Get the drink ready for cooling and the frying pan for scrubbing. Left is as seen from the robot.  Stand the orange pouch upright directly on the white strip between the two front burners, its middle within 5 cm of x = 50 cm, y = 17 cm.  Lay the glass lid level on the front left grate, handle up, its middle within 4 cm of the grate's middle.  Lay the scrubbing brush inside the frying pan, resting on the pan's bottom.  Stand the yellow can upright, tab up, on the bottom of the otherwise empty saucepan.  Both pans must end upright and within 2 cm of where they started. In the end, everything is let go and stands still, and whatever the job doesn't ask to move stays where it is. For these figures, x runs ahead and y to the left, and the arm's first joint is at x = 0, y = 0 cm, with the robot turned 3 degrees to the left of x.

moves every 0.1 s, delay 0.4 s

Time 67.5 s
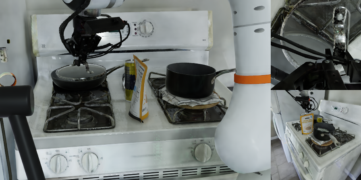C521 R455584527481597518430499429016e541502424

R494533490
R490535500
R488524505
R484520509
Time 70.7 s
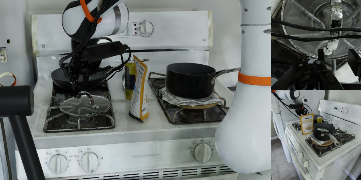C521 R454596516482596520430501429036e543499419

R500500497
R500500497
R500500497
R500500497
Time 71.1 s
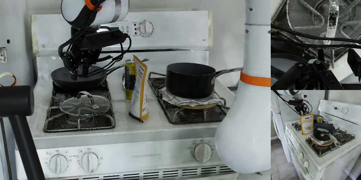C521 R455591516482596520430502429036e545498417

R500500497
R500500497
R500500497
R500500498
R501500498
R501500498
R502500499
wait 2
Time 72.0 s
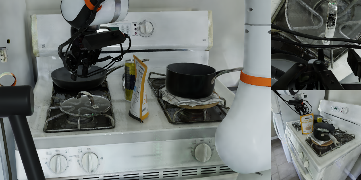C521 R454591515481596520430501429036e545498417

hold
hold
hold
hold
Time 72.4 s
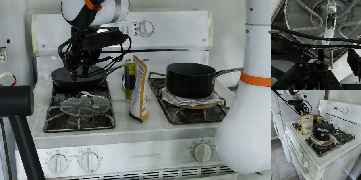C521 R455591515481596519430501429036e545498417

hold
R513490503499507500491
R528479506497513500491
R545466508496521499494
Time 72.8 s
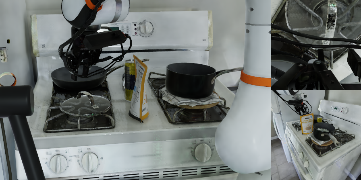C521 R455591515481596519430501428036e545498417

R557456510494526499500
R557457509495526499500
R551463508495524499500
R545470508495522499500
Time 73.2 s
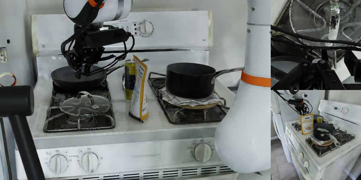C521 R463586516484597519423499437027e548496414

R542478509495522499500
R541482511495522499500
R541484512495522499500
R542487512495522499500
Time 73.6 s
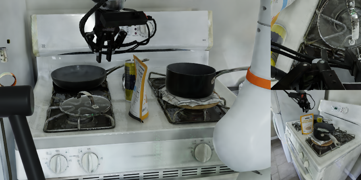C521 R478575518488598518412498453027e553494409

R544489513495522499500
R543491512496521499500
R544494513496521499500
R545497512496522499500
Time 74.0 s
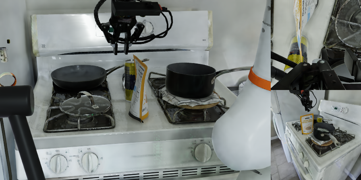C521 R491571520492599515404496471027e557494407

R546500512495522499500
R546504512495522499500
R546507512495521499500
R546509512496521499500
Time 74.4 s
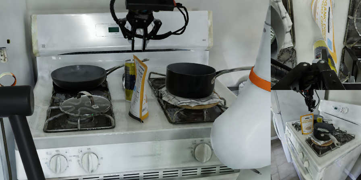C521 R507570523495599511400496492027e559493406

R533508510497517499500
R533511509497517499500
R535512510496517498500
R541514511495519498500
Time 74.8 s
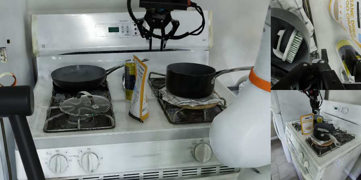C521 R521571525497600508401496510027e560493406

R534512511496516498500
R533515512496516498500
R529517512497515498500
R527518511497514498500
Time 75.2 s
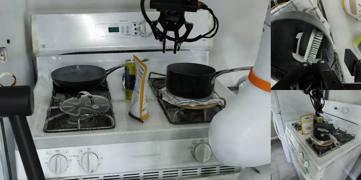C521 R532574526498600505403497524027e562493407

R523517511497512498500
R517517510498510498500
R511517510499508499500
R507517509499507499500
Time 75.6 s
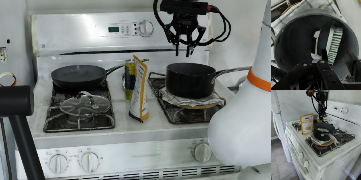C521 R540577528499600502406498534027e562494408

R505516510500506499500
R504514510501506499500
R503514511501505499500
R503513510501504499500
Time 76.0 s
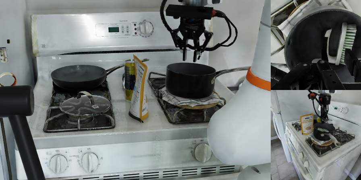C521 R544581528500600500408500539027e562494410

R502514510501504499500
R502512510501504499500
R502510510501504499500
R501507511501504499500
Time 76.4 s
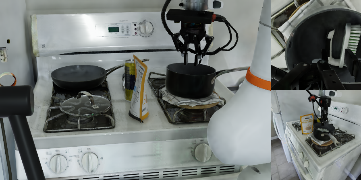C521 R545584528500600499409500540027e562494411

R501505511502504499500
R501503509501503499500
R500502507
R500500504
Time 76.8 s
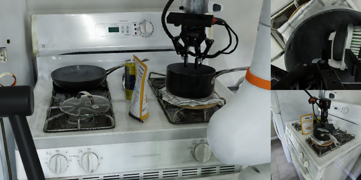C521 R545586528500600499409500541027e562494412

R499498504
R499497503
R499498501
R500499500
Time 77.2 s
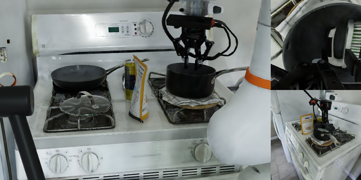C521 R546588530500600500410500544027e562495413

hold
R502500498
R502500498
R502500498
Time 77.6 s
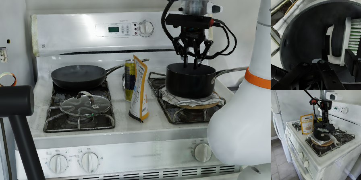C521 R545587531500600500410500544027e561495414

R502500498
R502500498
hold
hold
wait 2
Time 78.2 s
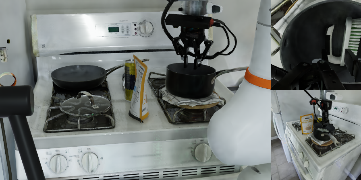C521 R545587531501600500410500544027e561495414

hold
R500511500500501500500
R501523499
R501532499501502500500
R502539500
R501538500
R501536500
R500531500
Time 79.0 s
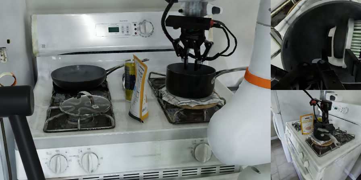C521 R546590530501600499410502544027e561495415

R500527500
R500522500
R500517500
R500512500
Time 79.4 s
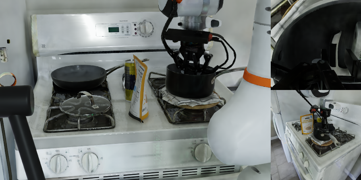C521 R546601530502600498411502545027e560496418

R500509500
R500507500502502502472
R500505500502502502472
R500505501502501502475
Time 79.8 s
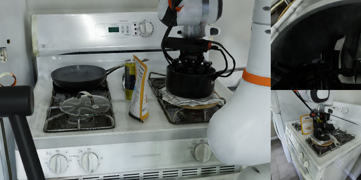C521 R546606530502600498411503545027e560497419

R500505500502501502484
R499505500502501502485
R499504499501501502485
R499504498
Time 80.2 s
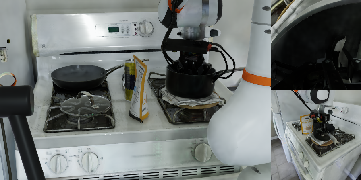C521 R546606530502600499411502545015e560497420

R499504497
R499504497
R499504497
R499489496
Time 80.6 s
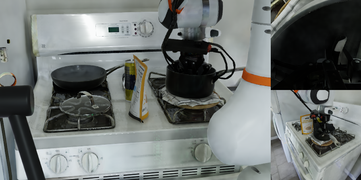C521 R546606531502600500411501545015e560497420

R499475496
R499456496
R499438496
R499432497
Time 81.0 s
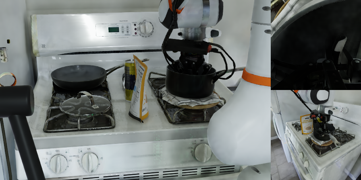C521 R546606531501600500411501546015e560496419

R499433497
R499446497
R499458497
R499473498
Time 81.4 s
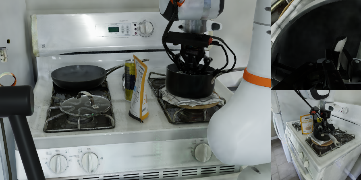C521 R546596531500600501411500546015e561496416

R499483498
R499489498
R499490498
R499490498
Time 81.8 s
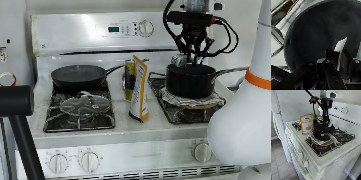C521 R546584531500600501411499546015e562495412

R499490498
R499491499
R499494500
R500497500
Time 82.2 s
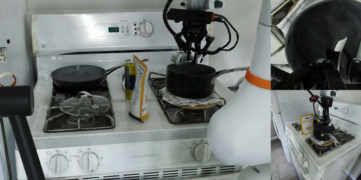C521 R546583530500600501411499546015e562494412

hold
hold
hold
hold
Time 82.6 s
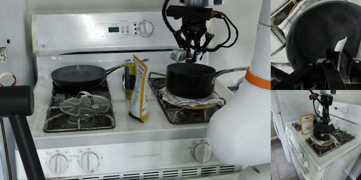C521 R546581530500600500411500546015e562494412

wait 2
R488498507501497499490
R475496515502495500490
R472495517502494500490
R466494523502493500490
R462494526502492500490
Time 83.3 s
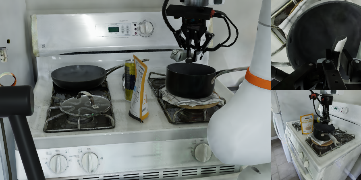C521 R546581530500600500411500546015e562495413

R458494529501491500490
R467496523501492500490
R466496524500492500490
R464495525501491501490
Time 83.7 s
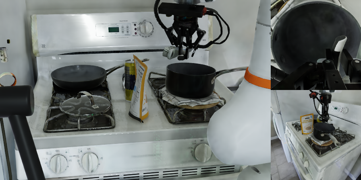C521 R537578534500600502409499541015e560495416

R459494527501490501490
R466495523500491501490
R464497522500491501490
R461498523501490501490
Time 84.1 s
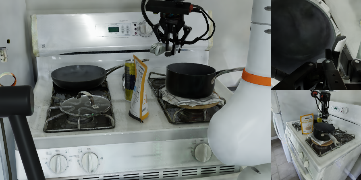C521 R526576541500600504406498534015e556498422

R455499524501489501490
R463500520501491501490
R461502519500490501490
R459503519501489501490
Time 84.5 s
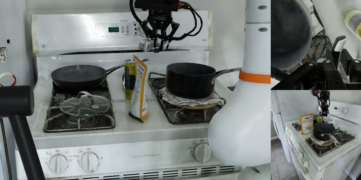C521 R517575546499600505404498529015e553500427

R454504520501488500490
R462504516501491500490
R460506516501490500490
R459508516501490500490
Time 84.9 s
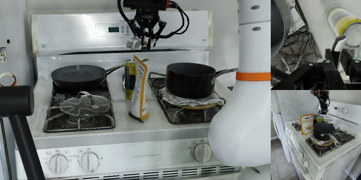C521 R506575550498600507402497521015e549504433

R455509516502489500490
R464508514502490499490
R462511512502490499490
R459512512502490499490
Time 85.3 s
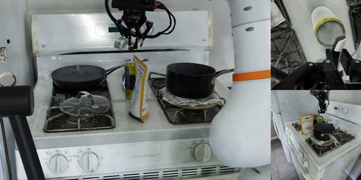C521 R493576554496600508401495513015e545509439

R454514511502489499490
R462512510502490499490
R461514510502490499490
R459516510502490499490
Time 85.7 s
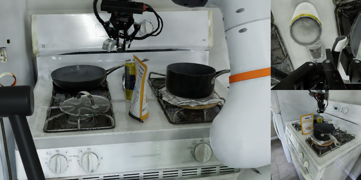C521 R484578557495599509400494507015e541513443

R455518510502489500490
R463515508502490499490
R464521509502491499490
R466527509502491499490
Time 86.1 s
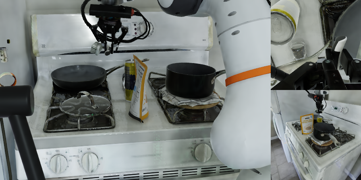C521 R472582559494599510400494499015e535520447

R463532510502491499490
R470527508502492499490
R473532509502493500490
R477537509502493500490
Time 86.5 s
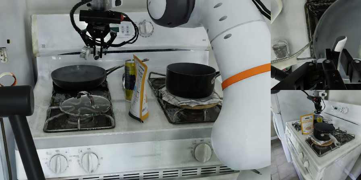C521 R462588560493599510400494493015e531527451

R480535509503494500490
R483536509503495500490
R485535508503495500490
R488528506503495500490
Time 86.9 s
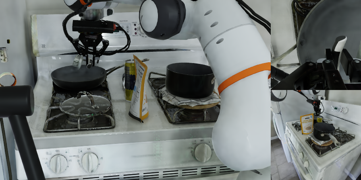C521 R457596561493599509401494490015e528533454

R489523505503496500490
R491516504503496500490
R492511502503496500490
R492507502503496499490
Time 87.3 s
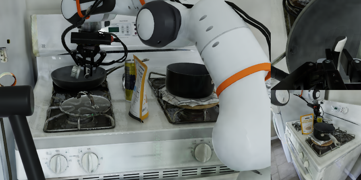C521 R455606563493599509401494489015e526537456

R493505501502496499490
R493505500502496499514
R493505500502496499513
R493504500502496500513
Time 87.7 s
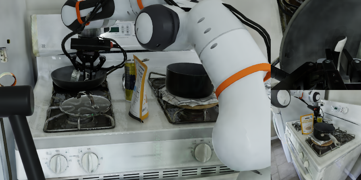C521 R454609564493599510401494489015e526539457

R494504501502497500505
R496504501
R500503501
R502502501
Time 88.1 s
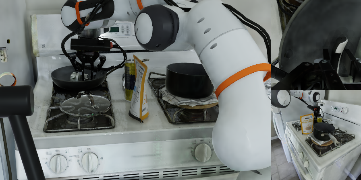C521 R453610563492599510401494487028e525539457

R503501501
R502500500
hold
hold
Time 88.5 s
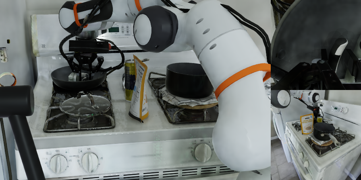C521 R452611564492599511401494485028e525540456

R501488497
R502476495
R504465493
R505456491
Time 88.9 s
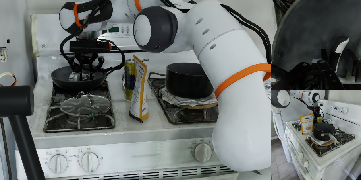C521 R452611564493599512401494485028e525539456

R506458489
R506464489
R505477491
R504488492
R503495494
